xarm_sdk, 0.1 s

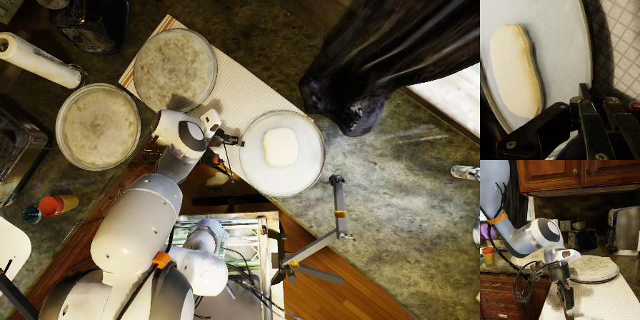R 398 -127 42, -9 -66 -75, 8 74 -67, 5. Camera 331 -191 900, 0 7 -100, 6 -100 -7
arm.set_servo_cartesian([397.5, -127.3, 42.3, -138.3, -0.7, 173.4])
arm.set_gripper_position(54)

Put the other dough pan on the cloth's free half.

arm.set_servo_cartesian([414.7, -84.6, 43.1, -138.8, 0.1, 176.3])
arm.set_gripper_position(0)
